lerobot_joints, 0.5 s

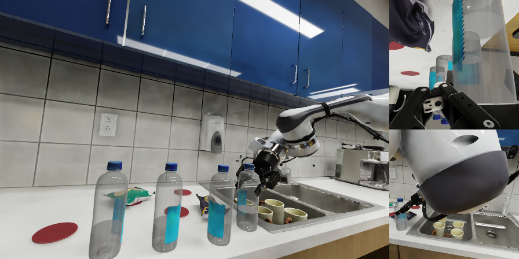R joints -93 61 80 -133 -13 120 -103, 436 62 122, -20 78 -60, -97 -25 0, 67. Camera 32 441 271, 91 -40 6, -40 -91 8
{"j1.pos": -93.5, "j2.pos": 61.0, "j3.pos": 80.5, "j4.pos": -133.3, "j5.pos": -12.9, "j6.pos": 119.9, "j7.pos": -103.3, "grip.pos": 77}

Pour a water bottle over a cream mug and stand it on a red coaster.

{"j1.pos": -96.2, "j2.pos": 60.5, "j3.pos": 85.8, "j4.pos": -132.9, "j5.pos": -11.2, "j6.pos": 116.6, "j7.pos": -100.9, "grip.pos": 30}
